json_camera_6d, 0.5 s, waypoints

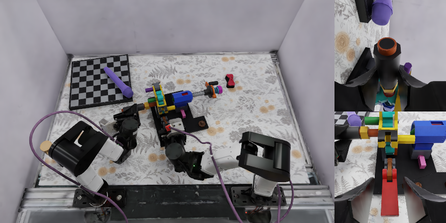R 6 69 936, -25 -75 62, 97 -22 12, 47. L -144 -11 1021, -19 -68 71, -8 -71 -70, 30. Camera 963, -2 -51 -86
{"right": {"position": [0.006, 0.069, 0.936], "rotation": [-0.048, -0.627, -0.778, 0.968, -0.222, 0.119], "gripper": 0.047}, "left": {"position": [-0.144, -0.011, 1.021], "rotation": [-0.979, 0.190, -0.078, -0.081, -0.705, -0.704], "gripper": 0.030}}

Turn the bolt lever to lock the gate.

{"right": {"position": [0.006, 0.066, 0.935], "rotation": [-0.055, -0.623, -0.780, 0.967, -0.227, 0.113], "gripper": 0.013}, "left": {"position": [-0.144, -0.011, 1.021], "rotation": [-0.980, 0.183, -0.085, -0.072, -0.712, -0.698], "gripper": 0.016}}
